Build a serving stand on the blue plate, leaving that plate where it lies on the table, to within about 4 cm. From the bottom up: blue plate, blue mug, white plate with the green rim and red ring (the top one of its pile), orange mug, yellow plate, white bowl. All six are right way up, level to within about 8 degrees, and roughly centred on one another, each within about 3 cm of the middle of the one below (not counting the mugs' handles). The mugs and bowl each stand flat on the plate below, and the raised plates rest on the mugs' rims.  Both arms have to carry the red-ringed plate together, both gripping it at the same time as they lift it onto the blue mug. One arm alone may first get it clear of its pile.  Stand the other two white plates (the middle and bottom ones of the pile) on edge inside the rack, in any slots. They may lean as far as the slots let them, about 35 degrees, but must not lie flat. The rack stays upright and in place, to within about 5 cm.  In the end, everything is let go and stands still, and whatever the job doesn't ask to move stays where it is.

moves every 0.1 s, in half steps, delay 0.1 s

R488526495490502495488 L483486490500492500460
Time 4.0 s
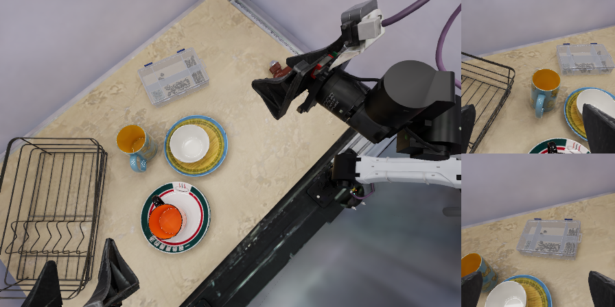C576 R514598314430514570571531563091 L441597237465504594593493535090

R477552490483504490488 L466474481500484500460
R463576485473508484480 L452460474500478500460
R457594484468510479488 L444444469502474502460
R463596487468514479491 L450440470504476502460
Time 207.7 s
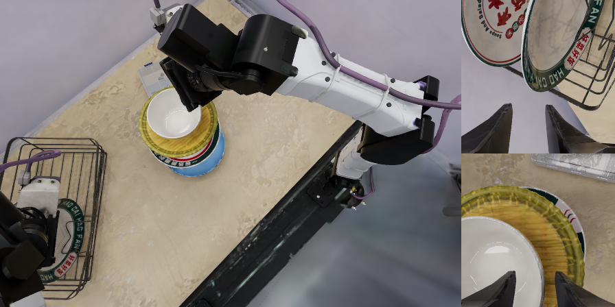C576 R475624312447577537575521563036 L397632233441581505581558503029

R531446491499502494500
R543462494501506492500
R568494506501512494500
R586502523504518498500
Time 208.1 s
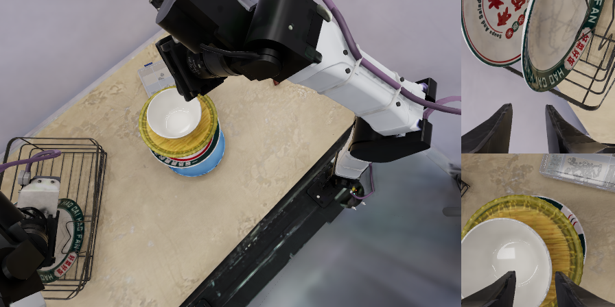C576 R476613312445574538574524563036 L397632233441581505581558503029

R586500529506518504500
R575490541507520507500
R550494544506520504500
R537514541502516496500
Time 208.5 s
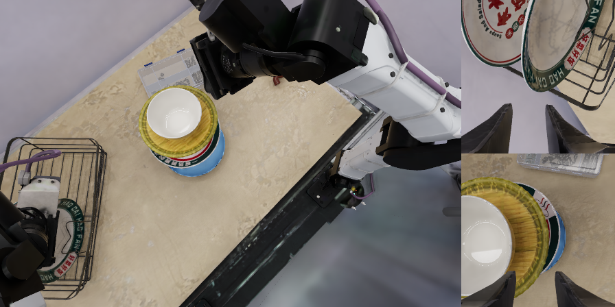C576 R489613314447574542578524557036 L397632233441581505581558503029

R533526537499514492500
R530524529499512492500
R528514522501510494500
R523506518500508496500
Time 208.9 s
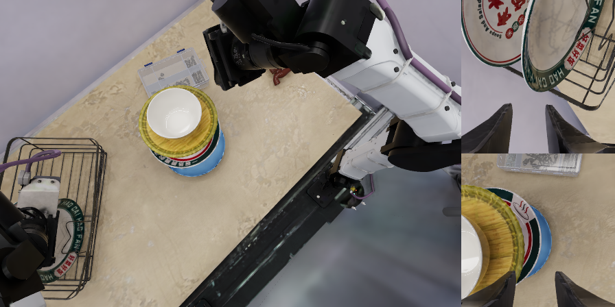C576 R494616319452576544583522552036 L397632233441581505581558503029

R523508518499506494500
R521512518497508492500
R521514516497506490500
R521518512495506490500
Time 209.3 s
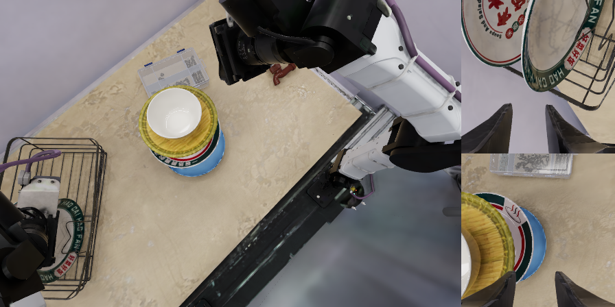C576 R496616321453576546584522549036 L397632233441581505581558503029

R519516508495504490500
R516516505495504490500
R512514501495502492500
R508514499497500492500
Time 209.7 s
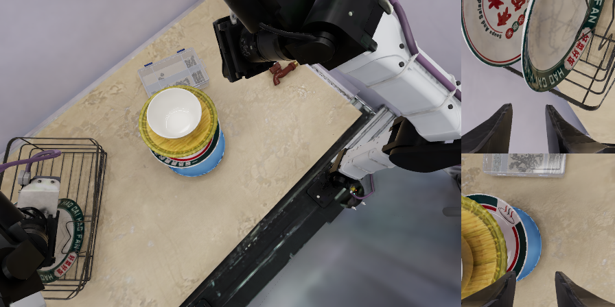C576 R498616323455576546586521547036 L397632233441581505581558503029

R508512501497500492500
R508512501497500492500
R506512501497500494500
R504508502
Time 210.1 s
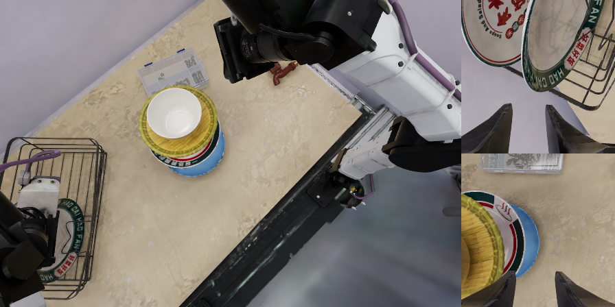C576 R499617322457578546586520547036 L397632233441581505581558503029

hold
hold
hold
R498496500
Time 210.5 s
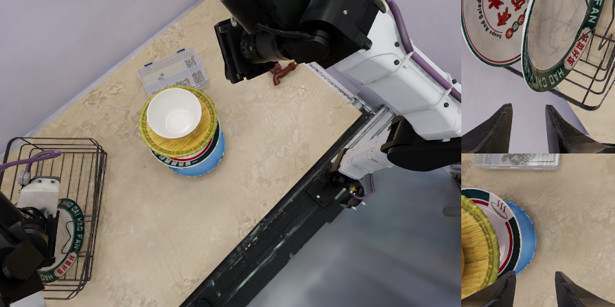C576 R499618323458579545587519546036 L397632233441581505581558503029

R498496500
R498496500
hold
hold
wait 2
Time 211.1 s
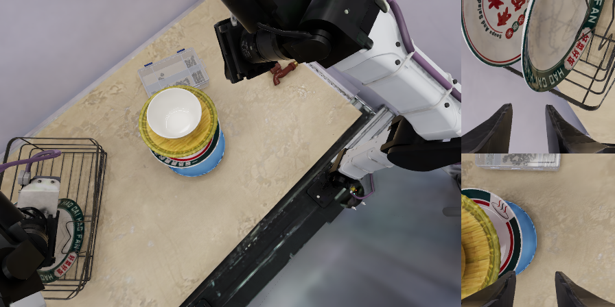C576 R499618323458579545586520546036 L397632233441581505581558503029

hold
hold
hold
hold
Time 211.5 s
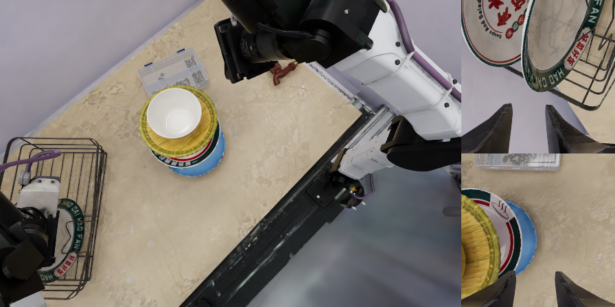C576 R499618323458579545586519546036 L397632233441581505581558503029

hold
hold
hold
hold
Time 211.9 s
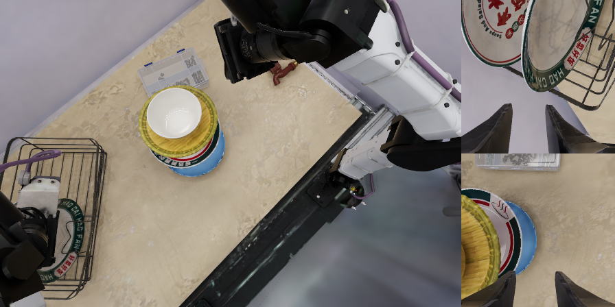C576 R499618323458579545586519546036 L397632233441581505581558503029

done
